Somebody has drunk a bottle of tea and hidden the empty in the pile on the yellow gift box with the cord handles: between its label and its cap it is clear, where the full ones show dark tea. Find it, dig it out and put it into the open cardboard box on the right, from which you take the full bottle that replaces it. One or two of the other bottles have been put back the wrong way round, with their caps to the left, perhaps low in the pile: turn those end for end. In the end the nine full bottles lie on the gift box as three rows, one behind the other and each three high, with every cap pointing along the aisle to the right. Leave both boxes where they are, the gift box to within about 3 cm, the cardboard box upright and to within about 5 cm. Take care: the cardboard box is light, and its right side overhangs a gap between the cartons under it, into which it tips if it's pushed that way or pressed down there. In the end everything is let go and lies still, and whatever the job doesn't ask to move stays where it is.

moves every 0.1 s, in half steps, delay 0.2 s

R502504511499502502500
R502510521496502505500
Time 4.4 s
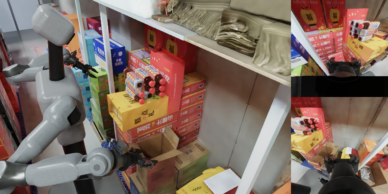C534 R511697416558558558573496431090e376665363 L411699620580560505507499400090e288666558

R501510533496500505500e513456485
R502510534496502505500e515442483
R497518525494500508500
R497514525495500506500
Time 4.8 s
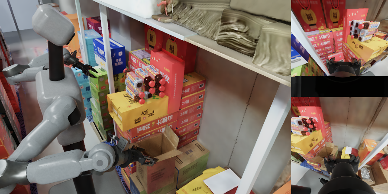C534 R512698420558559555571496429090e378662361 L411699620580560505507499400090e288666558

R503512527496502505500e519456487
R501510533496502505500e523444485
R496518529494500508500
R498516530494500508500
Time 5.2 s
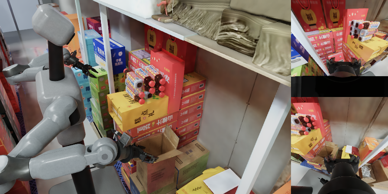C534 R513700425557563553569497428090e381655359 L411699620580560505507499400090e288666558

R502512531495502506500e535460486
R501510536496500505500e537448487
R496516526495500506500
R498514526495500506495
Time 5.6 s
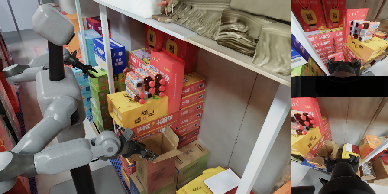C534 R513702430556567549568498426090e386648356 L411699620580560505507499400090e288666558

R502512528495500506495e540462489
R502510534498500506500e546450491
R498518530494500508500
R498518530495502506500
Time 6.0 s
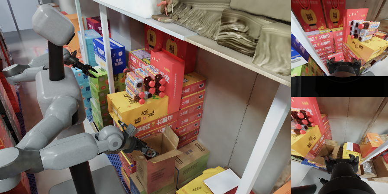C534 R514704435554570547566499425086e393642354 L411699620580560505507499400090e288666558

R498512536496500505500e549470494
R500512534495500506500e552460496
R497516525495500506500
R497514528495500506500
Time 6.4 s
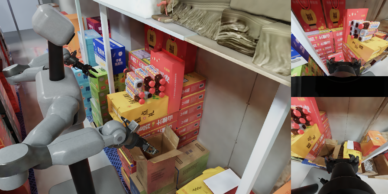C534 R514707440552574543564500424086e402637353 L411699620580560505507499400090e288666558

R499514529495502506500e553476499
R500510537498500506500e558468502
R495518531495500506500
R498516530495500506500
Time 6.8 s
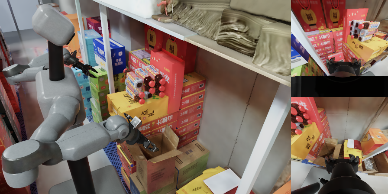C534 R515709445550577540563500422086e412634352 L411699620580560505507499400090e288666558

R497514535497500508500
R501512536497500508500e564486507
R503510530e555476510
R501516523495500506495
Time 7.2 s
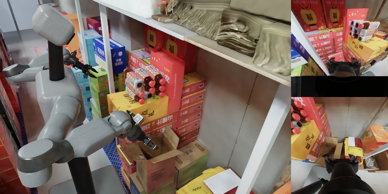C534 R515712449547580537561501421086e421633352 L411699620580560505507499400090e288666558

R500518524495502506495
R502514534496502505500
R501514533497502508500e562514513
R501512536498500506500e561516515
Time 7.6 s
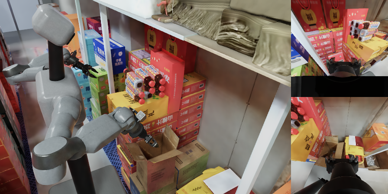C534 R516714455544583534560501420082e433633354 L411699620580560505507499400090e288666558

R502516528495502506500
R498516533497502508500
R500512530
R499514529498500506500
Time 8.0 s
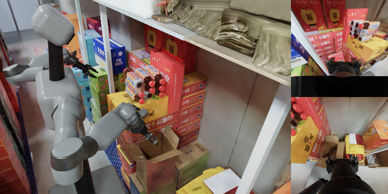C534 R516716460542585531558501419081e444636356 L411699620580560505507499400090e288666558

R500514527495502506500
R498520530496502509500
R493520520499500509500e529502514 Le500500500
R494514505497500508500
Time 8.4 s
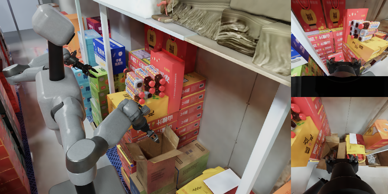C534 R518717466541587529557501418081e454642360 L411699620580560505507499400090e288666558

R494512498494498505500
R495512496e503514500
R498506496e495532494
R499506502
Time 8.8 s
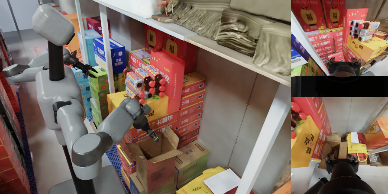C534 R517719468538588528557501418081e458639362 L411699620580560505507499400090e288666558

R498504499
hold
hold
hold
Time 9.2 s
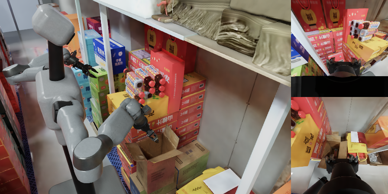C534 R517719467537589528557502418081e458642362 L411699620580560505507499400090e288666558

hold
hold
hold
hold
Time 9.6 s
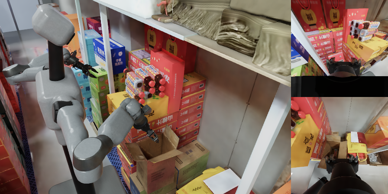C534 R517719467537589528557502418081e458643362 L411699620580560505507499400090e288666558

R500502500e500500500
R502504497502504501500e498504499
R506508495503508502500e497510498
R509510494505510504500e495518496
R509516494507510508500e494526495
R509522494509512509500e494534495
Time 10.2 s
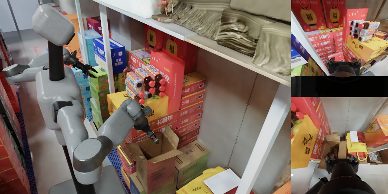C534 R518720467537589527554503416081e457644362 L411699620580560505507499400090e288666558

R508528499510514510500e494538498
R503536502512514514500e497544500
R497546508510512517500e502558504
R495550514510512517500e507578510
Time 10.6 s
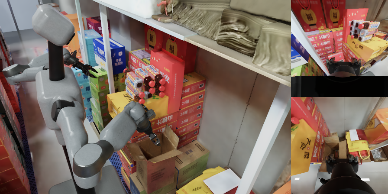C534 R520723466536588530547511412081e456648361 L411699620580560505507499400090e288666558

R489556532510510520500e514598518
R486566547512510524500e523618526
R482572566514508525500e531638535
R477576582514504528500e539652545
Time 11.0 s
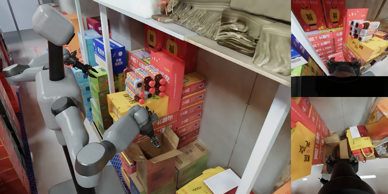C534 R521728468531589533539520410081e459649363 L411699620580560505507499400090e288666558

R470576592512500528500e544658555
R470564585505496521500e538650557
R479540576501492513500e533634556
R484530573499490509500e532620558
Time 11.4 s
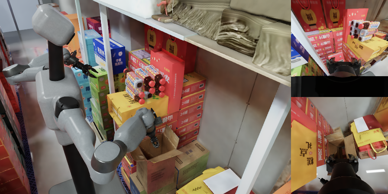C534 R518740482519590539533531411081e469654370 L411699620580560505507499400090e288666558

R486528567495490506500e532606558
R488524561492488504500e534588559
R494518552492488501500e534566559
R503514544490490500500e533542556
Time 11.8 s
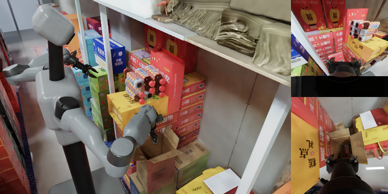C534 R516746494512592537536531412081e480660381 L411699620580560505507499400090e288666558

R508510533488492496500e534520552
R513508527488492496500e533496549
R516504519489492495500e534472545
R526498509489496492500e531462540
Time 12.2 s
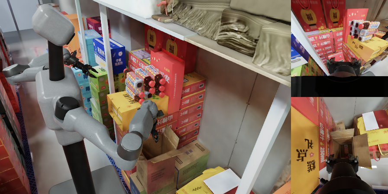C534 R518749500510595529542523412081e487663391 L411699620580560505507499400090e288666558

R525494503489496492500e525464533
R522494501490496493500e519470529
R518496503494498495500e513476522
R510496503e509486514
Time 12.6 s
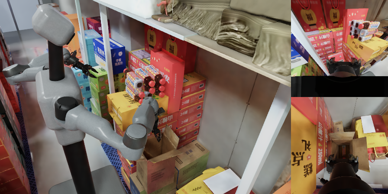C534 R522749500514597522545514412081e492657397 L411699620580560505507499400090e288666558

R505496504e504494508
hold
hold
R498500503
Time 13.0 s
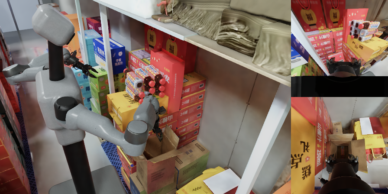C534 R524749500515597520546511412081e494655399 L411699620580560505507499400090e288666558

hold
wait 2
R509498491501500496500e498494493
R531490468505504489500e483478465
R553480437513510482500e460464426
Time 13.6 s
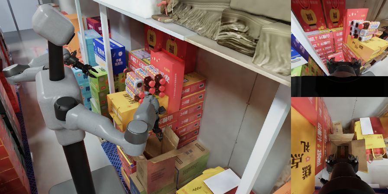C534 R524749500516597520546511412081e493654398 L411699620580560505507499400090e288666558

R564472413521514478500e434458397
R552466404525512479500e413462385
R531464414529508481500e399476387
R509462437532506484500e399492401
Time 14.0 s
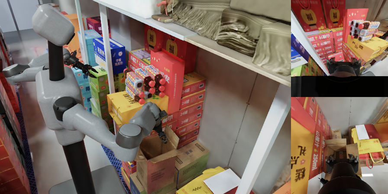C534 R533745491529591531543517411081e485648385 L411699620580560505507499400090e288666558

R493470458528504488500e411502425
R490480476518502493500e440506454
R495490486507502498500e473506480
R498496496
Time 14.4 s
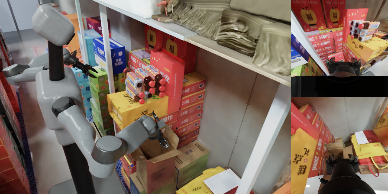C534 R535738482538580547544529415081e469645369 L411699620580560505507499400090e288666558

hold
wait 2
R495500506502498501500e502498501
R482506529505494504500e515492511
R464512553507492508500e532482524
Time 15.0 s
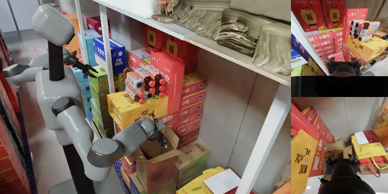C534 R535737480539578549544531415081e466646367 L411699620580560505507499400090e288666558

R448518571509488511500e548470540
R438518578508484513500e557454551
R439522570506486512500e560440564
R451520551503488510500e557424571
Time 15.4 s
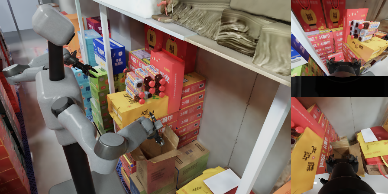C534 R526740492531577556546540421081e472641372 L411699620580560505507499400090e288666558

R465522521497492508500e548410577
R492516494493496500500e534400579
R516508467489500495500e521394580
R539498447489506492500e506394576
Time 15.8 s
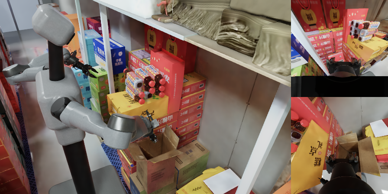C534 R517743500522577560547546425081e482627385 L411699620580560505507499400090e288666558

R559484432488510486500e493398571
R568476423487510483500e482408561
R566468427490510483500e478422551
R556468440491508486500e479442539
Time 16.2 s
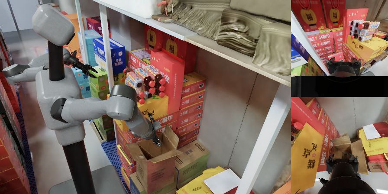C534 R525742490530578555545539420081e483608399 L411699620580560505507499400090e288666558

R535478462493504490500e485464524
R516488485e493484512
R504498495
hold
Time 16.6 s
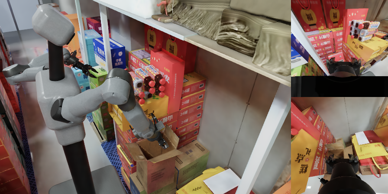C534 R535737480539578549544531416081e480597405 L411699620580560505507499400090e288666558

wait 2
Re497514473
Re493530448
Re491540434
hold
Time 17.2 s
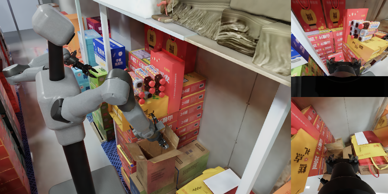C534 R535737480539578548545530416081e479598404 L411699620580560505507499400090e288666558

hold
hold
hold
hold
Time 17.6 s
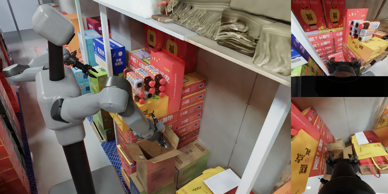C534 R535737480539578549544531416081e478601398 L411699620580560505507499400090e288666558

hold
hold
hold
hold
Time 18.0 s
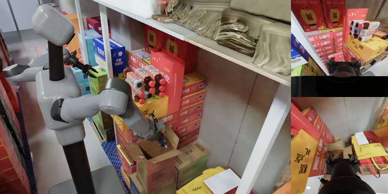C534 R535737480540578549544531416081e478602397 L411699620580560505507499400090e288666558

hold
R505500506505504494494
R511500513508506486494
R506508519510508483495
R506510522513508479500
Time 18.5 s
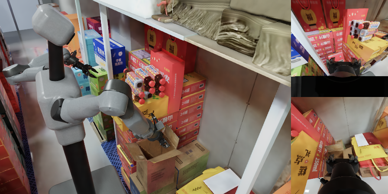C534 R536736481543576550544530416080e478603396 L411699620580560505507499400090e288666558

R500512517509506484500
R499514514509506484500
R506508522511508478500
R498516516508506486500e525560493
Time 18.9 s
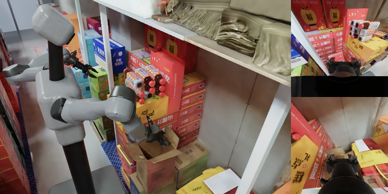C534 R540736485556564552544530415075e483610397 L411699620580560505507499400090e288666558

R497518520508504486500e523568492
R511508518514510481500
R505516514511508485500
R506518512509508484500e493620445
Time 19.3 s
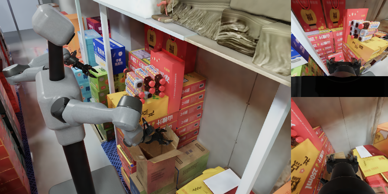C534 R543734490569548554545530416075e488623396 L411699620580560505507499400090e288666558

R516512512511510481500
R512520501512512487500
R508528486503504502500e469564455
R507530473495498516500
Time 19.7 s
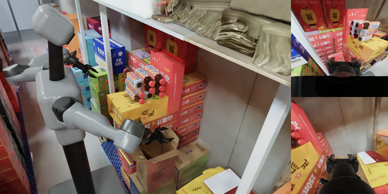C534 R546734495578533554546530416075e488642390 L411699620580560505507499400090e288666558

R520514463493498517500
R518500476497500508500
R516498475497498510500
R506510475493494520500e461494459
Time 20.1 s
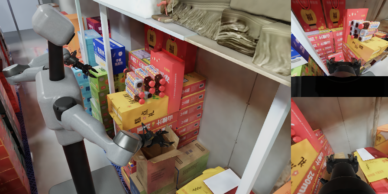C534 R546740492573541554545531416075e483648382 L411699620580560505507499400090e288666558

R519502464491496519500
R518498466494496515500
R516498465495498514500
R512500467494498515500
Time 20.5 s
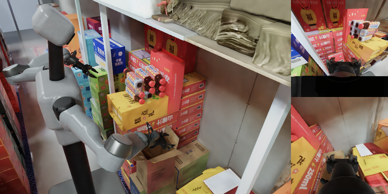C534 R547742487564553555545532417075e475647374 L411699620580560505507499400090e288666558

R511498471495498514500
R510492470497500508500
R504492468
R501494468502500501500
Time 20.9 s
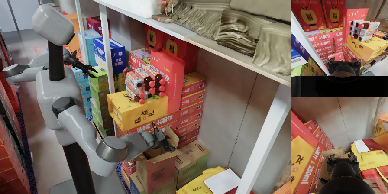C534 R547743481556562554544533416075e470646370 L411699620580560505507499400090e288666558

R495496469500498503500
R498498466
R499496467500502503500
R495496469
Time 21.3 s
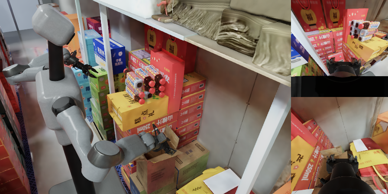C534 R547742475555564554544533417075e464647365 L411699620580560505507499400090e288666558

R498494476
R495494476
R494494474
R494494471
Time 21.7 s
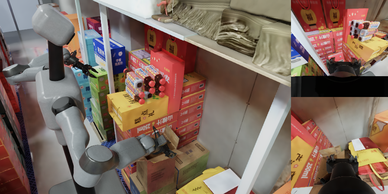C534 R546741469554564554543534416075e458649362 L411699620580560505507499400090e288666558

R494494471
R493492472
R494492471
R494492471503502500500
